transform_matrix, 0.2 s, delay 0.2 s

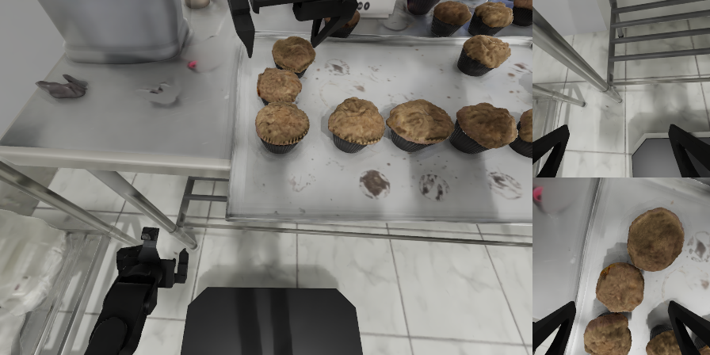R 546 4 106, 25 7 -97, 27 -96 0, 92. L 350 278 -299, 67 10 -73, -3 -99 -16, 99. Base. Camera 220 24 298, 50 0 -87, 1 -100 0
right matrix: 0.929 0.271 0.251 0.546 0.261 -0.963 0.073 0.004 0.262 -0.003 -0.965 0.106; gripper: 0.092
left matrix: 0.741 -0.032 0.671 0.350 -0.132 -0.986 0.098 0.278 0.659 -0.161 -0.735 -0.299; gripper: 0.099
base: 0.000 0.000 0.000

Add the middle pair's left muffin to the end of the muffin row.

right matrix: 0.935 0.261 0.241 0.545 0.249 -0.965 0.082 0.008 0.254 -0.016 -0.967 0.076; gripper: 0.085
left matrix: 0.741 -0.033 0.671 0.350 -0.132 -0.986 0.097 0.278 0.659 -0.161 -0.735 -0.300
